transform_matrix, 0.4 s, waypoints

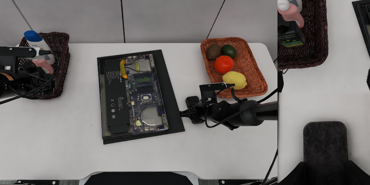R 297 -221 20, 47 7 -88, 14 -99 0, 48. L 300 303 211, 57 -1 -82, -2 -100 0, 100. Camera -3 2 688, 49 0 -87, 0 -100 0
right matrix: 0.870 0.142 0.472 0.297 0.125 -0.990 0.066 -0.221 0.477 0.002 -0.879 0.020; gripper: 0.048
left matrix: 0.822 -0.019 0.569 0.300 -0.014 -1.000 -0.014 0.303 0.569 0.004 -0.822 0.211; gripper: 0.100

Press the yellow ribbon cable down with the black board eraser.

right matrix: 0.789 0.236 0.567 0.306 0.194 -0.972 0.136 -0.193 0.583 0.003 -0.812 0.059; gripper: 0.004
left matrix: 0.821 -0.019 0.570 0.300 -0.014 -1.000 -0.014 0.303 0.570 0.004 -0.822 0.211
